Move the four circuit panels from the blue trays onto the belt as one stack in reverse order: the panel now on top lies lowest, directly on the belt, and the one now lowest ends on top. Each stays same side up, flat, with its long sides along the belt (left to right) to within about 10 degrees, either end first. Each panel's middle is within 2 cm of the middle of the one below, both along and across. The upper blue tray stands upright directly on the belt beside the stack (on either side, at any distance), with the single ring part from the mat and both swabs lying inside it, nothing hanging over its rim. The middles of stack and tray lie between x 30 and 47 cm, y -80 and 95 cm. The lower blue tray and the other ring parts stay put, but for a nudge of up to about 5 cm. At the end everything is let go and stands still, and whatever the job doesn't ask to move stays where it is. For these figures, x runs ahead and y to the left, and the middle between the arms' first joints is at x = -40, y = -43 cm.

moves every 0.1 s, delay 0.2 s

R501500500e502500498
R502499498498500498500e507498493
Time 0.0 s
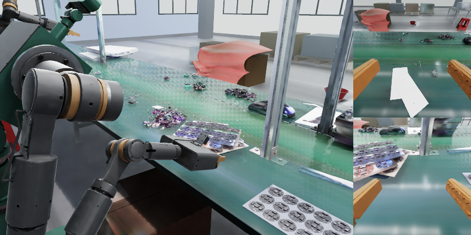C522 R530600423570537561565501424072e439618330 L376529594572536559564499423072e277546594

R504496497496499496500e513496487
R506495496495498495500e521493481
R508493495494498493500e527489475
R509491494493498491500e532485471
R509489494492497490500e537480469
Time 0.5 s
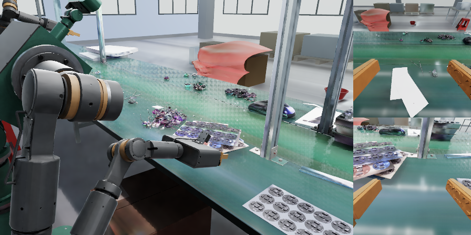C522 R532598422572536560566492425072e446615324 L376529594572536559564499423072e277546594

R510487495491496489500e542474468
R510485495490496487500e547468467
R509484495489496486500e548461468
R508483497489494485500e549454470
R507481498489494484500e547447473
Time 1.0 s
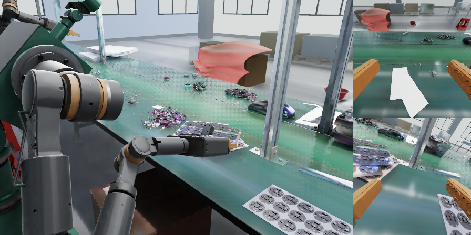C522 R537590420575529559566467433072e468602308 L376529594572536559564499423072e277546594

R506482498488494484500e547442478
R504482499488493485500e543436482
R502483499488492485500e538431486
R501483499488492485500e534427491
R500485499488492486500e529427498
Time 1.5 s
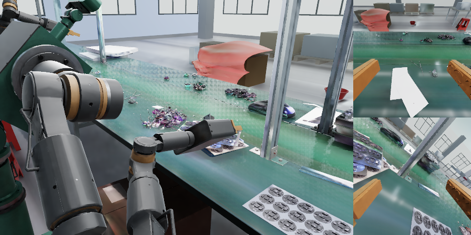C522 R540580419575519564558436450072e492572296 L376529594572536559564499423072e277546594

R499486500488491486500e523427503
R498488500488491486500e518428508
R497491499488492488500e513432512
R497492498489493490500e508436515
R497491497490493491500e504440517
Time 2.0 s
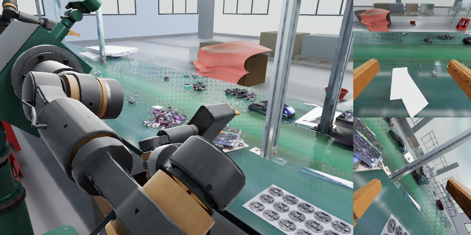C522 R539573419569515571546416472072e505537296 L376529594572536559564499423072e277546594

R497494497490494492500e500447518
R498495497491495492500e499456517
R498497498492495494500e497463516
R499497497494497496500e496471513
R499498497496498497500e497479510
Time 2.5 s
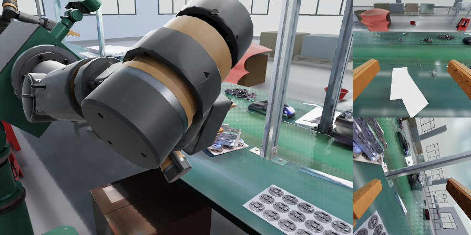C522 R537569418562517577532406495072e507507305 L376529594572536559564499423072e277546594

R499499499498499499500e499488506
Re499495503
hold
hold
hold
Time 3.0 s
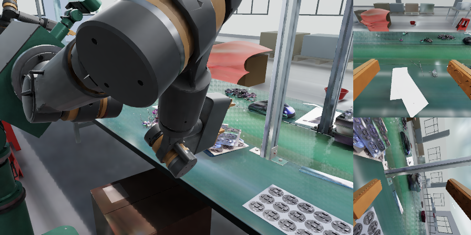C522 R537568417561519577529404501072e506498309 L376529594572536559564499423072e277546594

hold
R501500500499500499500e501496503
R504499500497500498500e503489510
R507499500495500497500e505480519
R509498503492500495500e511473531
R508499508490500494500e516470543
R505501516490498493500e521471556
R501505525489495494500e525475567
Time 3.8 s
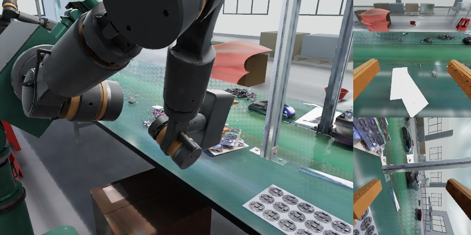C522 R540567418562522575524403509072e509489320 L376529594572536559564499423072e277546594

R494510535489493495500e525481577
R486515543491491495500e528494584
R476525549492489498500e528507588
R466529552493488500500e524517587
R457533551495487502500e519528585
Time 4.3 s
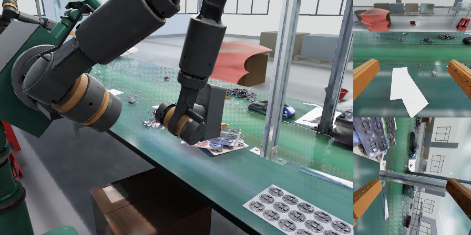C522 R539570432558528576512404526072e520480353 L376529594572536559564499423072e277546594

R452533547497488504500e514535578
R449532541499489505500e509540569
R449529535500490506500e505541559
R456524526499493506500e501535545
R465517518500495505500e499527533
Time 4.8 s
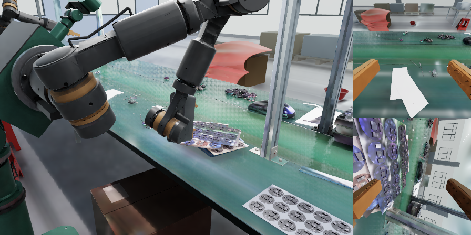C522 R515587459538535585509407535072e529495397 L376529594572536559564499423072e277546594

R478510511500497503500e499517519
R492504504e500507507
R498501501
hold
hold
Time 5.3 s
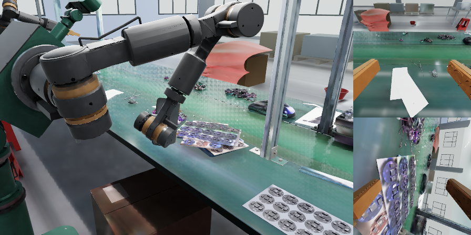C522 R503593466531538587512407536072e529506411 L376529594572536559564499423072e277546594

hold
R499506502
R500512503
R500514504
R500513504
R500513504
R500510503
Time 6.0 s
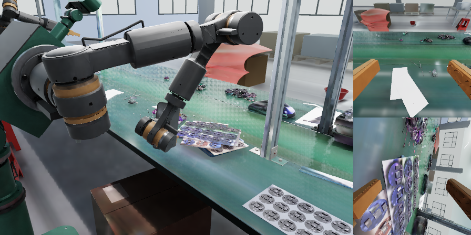C522 R503597467531538587512407536072e530510413 L376529594572536559564499423072e277546594

R501505505
R503502509
R503500511
R503500511
R502501505502500500460
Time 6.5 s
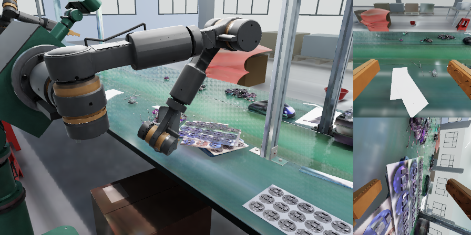C522 R504601470531538587512408536072e530513415 L376529594572536559564499423072e277546594

R500501499504500499460
R499503497503500499460
R499504497502500499460
R499503497503500499460
R499503497503500499472
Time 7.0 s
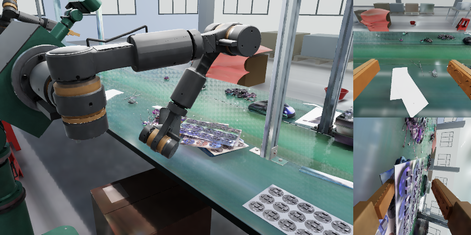C522 R505601472532533589511406532034e530517417 L376529594572536559564499423072e277546594

R500503497503500499483
R500502498503500499493
R499479499501500500494
R499456499500500500494
R507452509501501499494
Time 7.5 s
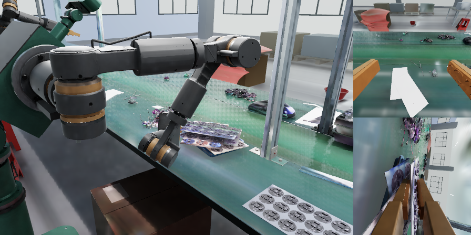C522 R505601471532528590509404527007e530520417 L376529594572536559564499423072e277546594

R513455519500503500495
R518461529500505500495
R522466536501506499495
R523469537500506500495
R523470537500506500495
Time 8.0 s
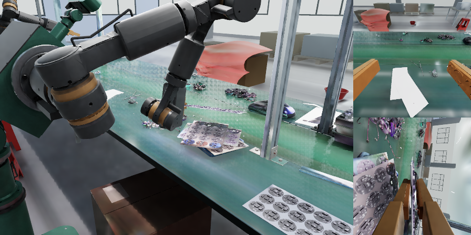C522 R511580479537530588512405527006e524493406 L376529594572536559564499423072e277546594

R523470538500505500495
R522471538500505500495
R523470537500506500495
R523471537499506500495
R512483521500503499495
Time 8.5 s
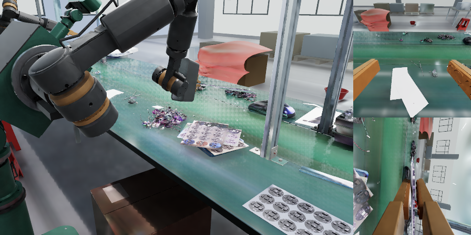C522 R524565499547532583516405527006e515478402 L376529594572536559564499423072e277546594

R502494506
hold
hold
hold
R502502503e501502503
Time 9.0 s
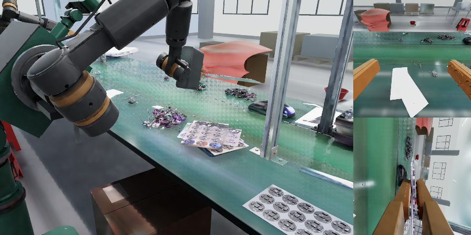C522 R529558507550531581517405526006e510475404 L376529594572536559564499423072e277546594

R509507510499501499495e503507509
R517512519498503498495e505515518
R523518527498504498495e507522525
R527523534499504498495e508529531
R528529539499504498495e508536534
R529532542498505499495e506541536
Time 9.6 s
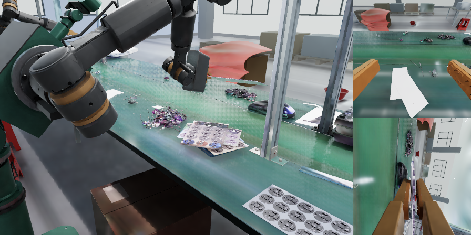C522 R538564517555531578515405528006e512482412 L376529594572536559564499423072e277546594

R525535542499506500495e503545536
R522536541500506500495e501549535
R516537538499505502495e498548531
R514537533500506503495e496548528
R511535527501506503495e494546524
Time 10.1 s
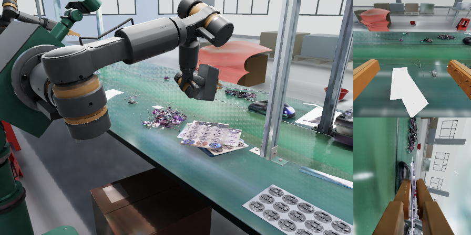C522 R552582539563532571517405528006e514505431 L376529594572536559564499423072e277546594

R507531522501505503495e492540519
R504527516500505503495e492533515
R502522510500504503495e494525510
R502512506e496514506
R500505502e498505502
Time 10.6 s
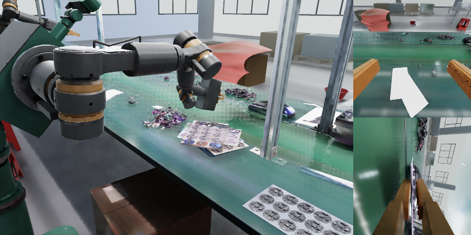C522 R557598551568535564525406525006e511525441 L376529594572536559564499423072e277546594

hold
hold
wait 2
R500506500
R500512500
R500514500
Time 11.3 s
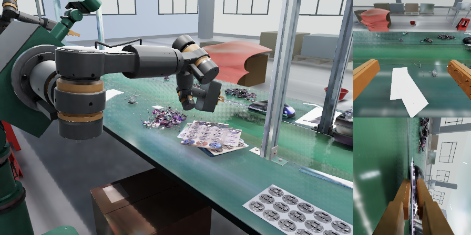C522 R557600552568535564526406524006e510529443 L376529594572536559564499423072e277546594

R500514500
R501510501499500501514
R502506502498500502514
R501503501499500502522
R501500500499500501513
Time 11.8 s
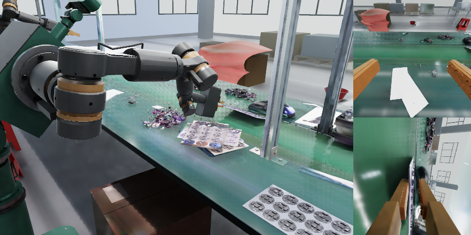C522 R557606552568537564526407525010e510534444 L376529594572536559564499423072e277546594

R501500501498500501519
R501501501499500502513
R501501501499500502519
R502501501498500502513
R502500502499500502519
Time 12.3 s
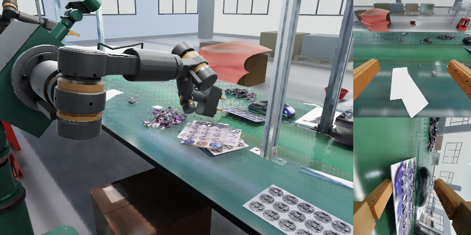C522 R558607553567541563529409528049e510533444 L376529594572536559564499423072e277546594

R502500502499500501513
R489485490499500501505
R477469479
R477460474500503499500
R480457472500505499500
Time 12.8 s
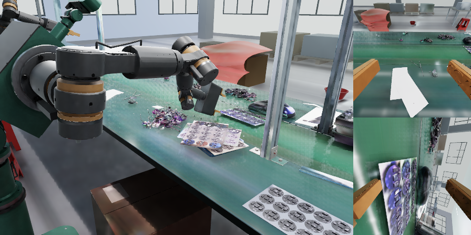C522 R555603550565544562532410530072e510527442 L376529594572536559564499423072e277546594

R479463467500508500500
R480465462501511499500
R478466462501510499500
R478467462500510499500
R480467462500511499500
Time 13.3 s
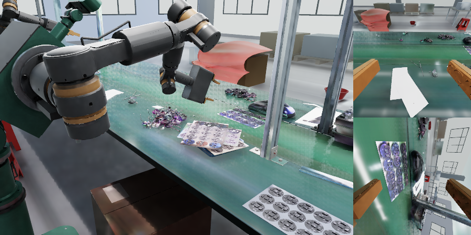C522 R544583531575543551535409525072e507504437 L376529594572536559564499423072e277546594

R479468462500511499500
R478468463501511499500
R479466463501511499500
R488481480500505500500
R496494497
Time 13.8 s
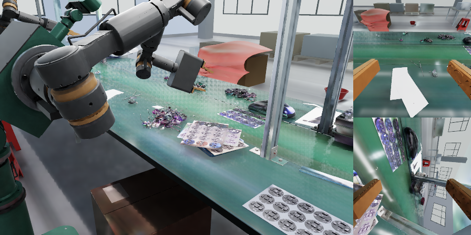C522 R533566510585541533538409516072e499488432 L376529594572536559564499423072e277546594

hold
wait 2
R499505497500502500500e500503502
R495517487501505502500e500508507
R489531476501509504500e501515511
R483541465500513505500e501523517
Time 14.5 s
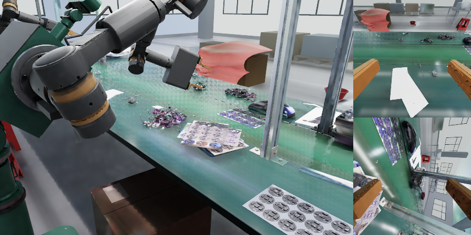C522 R531563506586541530538409514072e497485431 L376529594572536559564499423072e277546594

R476546455500516504500e500528520
R472545449499517502500e499532522
R470540445499516500500e498535521
R469532446499514499500e497535520
R470523450498512497500e495533517
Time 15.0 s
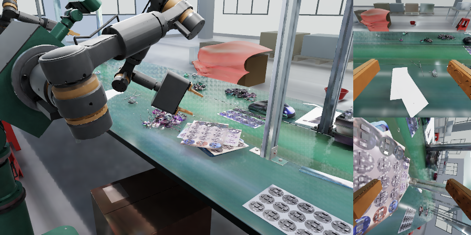C522 R521583485589546507546411501072e497497440 L376529594572536559564499423072e277546594

R473514456498509495500e494531516
R478508465498506495500e494526512
R483504475498504497500e496519509
R490502487499502498500e497511505
R497501496e499504502
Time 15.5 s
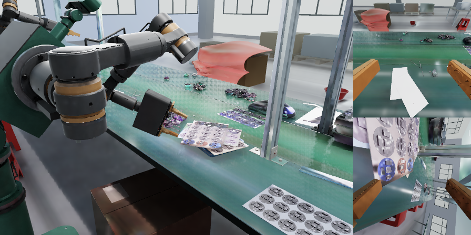C522 R506594457591538486538408494072e495514449 L376529594572536559564499423072e277546594

hold
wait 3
R501506500
R502512501
R502513501
R502513500
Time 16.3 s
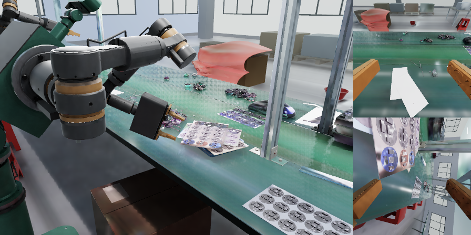C522 R505596455592537484536407494071e494518451 L376529594572536559564499423072e277546594

R502514500500501500500
R502514501
R501508500
R505503499
R510502499
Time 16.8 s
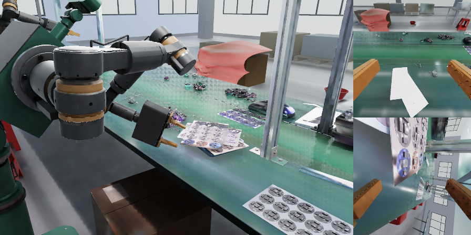C522 R506603455591537484536407493071e494523452 L376529594572536559564499423072e277546594

R511500498
R511500497
R512500497
R512500498
R506499499499501499460
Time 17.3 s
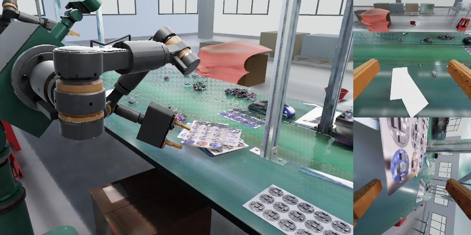C522 R511604455591537484536407493071e497523450 L376529594572536559564499423072e277546594

R500498501499501497460
R498498502500500497460
R498498502500499497460
R499498502499500497461
R499498502499500497472
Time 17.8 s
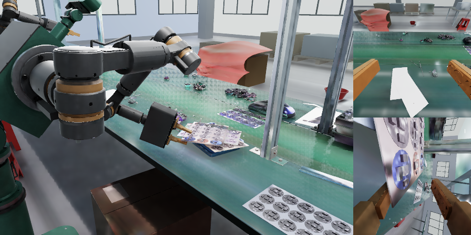C522 R513603455593534483533406494033e497523450 L376529594572536559564499423072e277546594

R498497502500500496484
R498498501499500497493
R499478501499500499494
R500457501499499500494
R511457510500495500495
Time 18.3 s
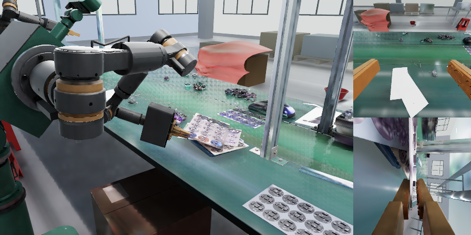C522 R513601455595527482526404493006e494525452 L376529594572536559564499423072e277546594

R523463517500492501495
R530468521500491501495
R534472524500490501495
R535473523501490501495
R535471523501490501495
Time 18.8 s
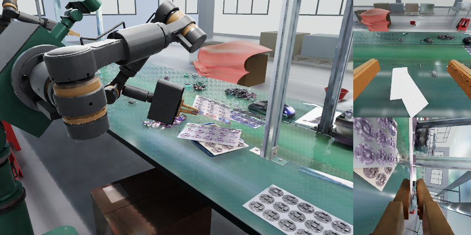C522 R520582463595529493529404500006e499506444 L376529594572536559564499423072e277546594

R535471524500489501495
R535472523500489501495
R535473523500490501495
R536473522501490501495
R521484511501495501495
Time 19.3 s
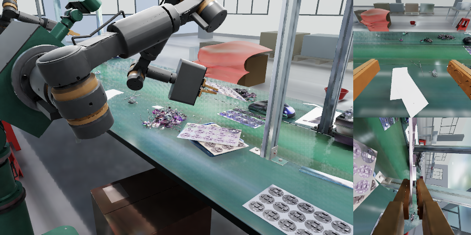C522 R540566478593532516531405508006e510491426 L376529594572536559564499423072e277546594

R506495500
hold
hold
hold
hold
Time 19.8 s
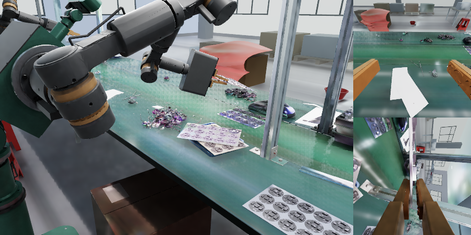C522 R547560482592533522531406510006e514487417 L376529594572536559564499423072e277546594

R502501503501499500495e501502500
R507505514503497501495e505506500
R515510526505495503495e510511499
R522513536507493504495e515516498
R528515542508491504495e518521497
R533517544507489503495e520524496
R538518543506488502495e521528495
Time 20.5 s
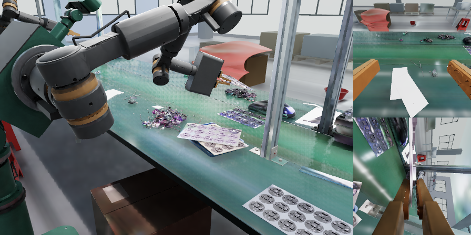C522 R552564494588534533534406505006e518491417 L376529594572536559564499423072e277546594

R541521538504487501495e521530493
R542525530501487499495e520531492
R541529521498488498495e519531492
R540533513495488497495e517530491
R537535504493489497495e514527491
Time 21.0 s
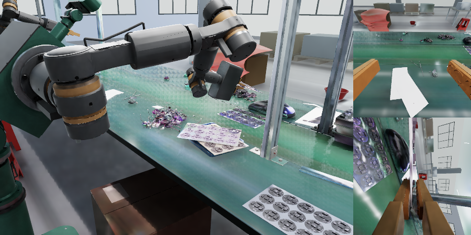C522 R574576519574533558535407508006e530507413 L376529594572536559564499423072e277546594

R533535496492492497495e512524491
R527532492492494497495e510521492
R519527492493495499495e507515494
R512516494496497500495e504508496
R505505497e501503499
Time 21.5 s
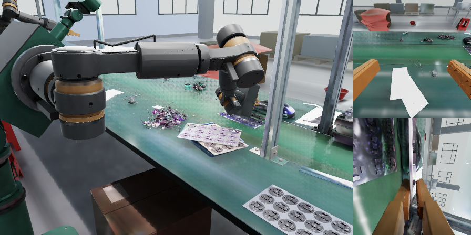C522 R589593520565537566528407525006e536520409 L376529594572536559564499423072e277546594

hold
hold
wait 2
R500506500
R500512500
R500514500
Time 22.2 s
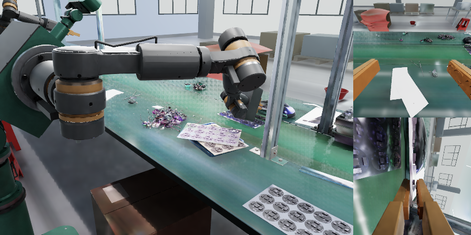C522 R592597518564539566527408529006e537522408 L376529594572536559564499423072e277546594

R500514500
R500508500
R499505500499500501514
R500505500497500502514
R500505500497500502521
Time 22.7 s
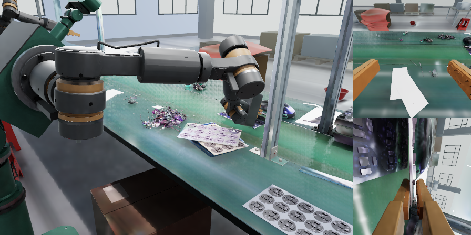C522 R593603518564540566528408529008e538526409 L376529594572536559564499423072e277546594

R500503501497500502513
R500502501497500503519
R501502501497500503514
R501502501497500502519
R501502502497500502513
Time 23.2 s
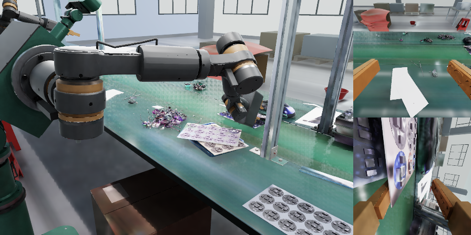C522 R593605518562547564533412533043e536524411 L376529594572536559564499423072e277546594

R502503502497500503518
R502503502497499503513
R497499498498499501505
R493495492
R491494491
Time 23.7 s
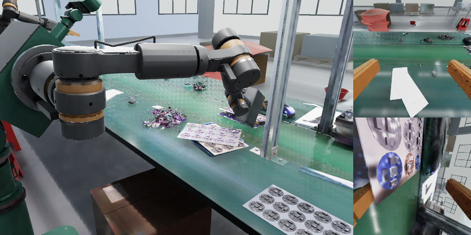C522 R593606519559553561537415538072e534522413 L376529594572536559564499423072e277546594

R491494491
R492494491
R492494491
R492495491
R485480486
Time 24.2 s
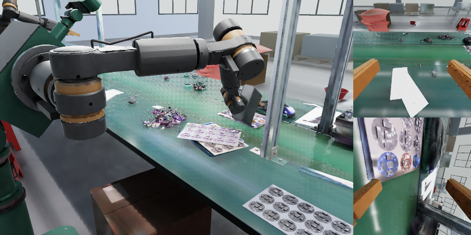C522 R588603514559553561537415539072e535515410 L376529594572536559564499423072e277546594

R477465481501499500500
R471462480502496499500
R466467479502494498500
R465469479502494499500
R464469480502494499500
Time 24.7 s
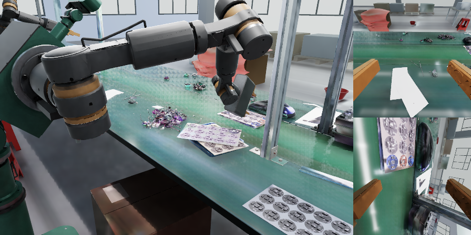C522 R578591507557552564535414538072e534503401 L376529594572536559564499423072e277546594

R464468480502494499500
R465470479502494499500
R463470479502494499500
R464470480502494499500
R480483489501497499500
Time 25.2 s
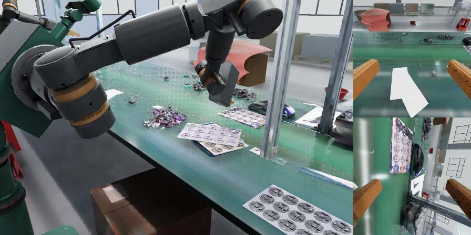C522 R556573494550548573528412539072e531490383 L376529594572536559564499423072e277546594

R496496497
hold
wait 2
R499505498499499499500e502503501
R494518493498498497500e506509503
R484535487497496495500e511518508
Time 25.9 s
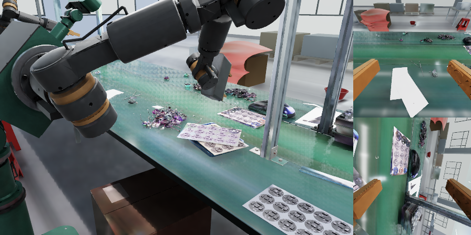C522 R549567490547546575525411538072e530486376 L376529594572536559564499423072e277546594

R475546481496494495500e515526510
R464550477497492496500e518533510
R455547475499491497500e518538511
R448539473501491500500e517540509
R446527473504492502500e515540507
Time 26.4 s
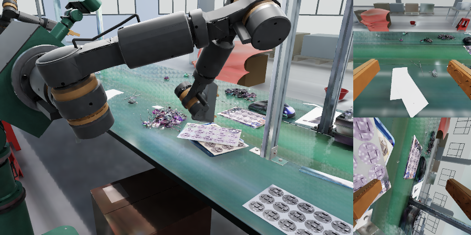C522 R539584483544544578513411544072e535496380 L376529594572536559564499423072e277546594

R450517475505493504500e512538506
R457509479505495505500e509533503
R469504483504497505500e506527503
R482502490503499503500e503515501
R493501496e501507502
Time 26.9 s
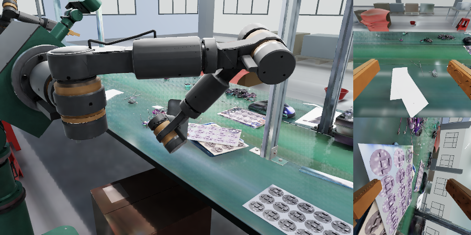C522 R510596469530538587510408537072e543517384 L376529594572536559564499423072e277546594

hold
hold
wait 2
R501505502
R501511504
R501513504
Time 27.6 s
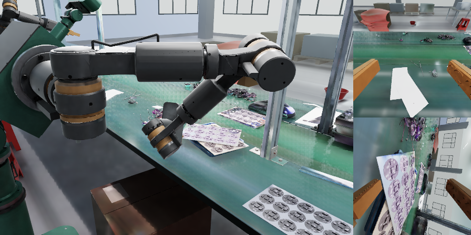C522 R508596467530537588512407535072e544521384 L376529594572536559564499423072e277546594

R501513504
R501513504
R501513504
R502507507
R504502511
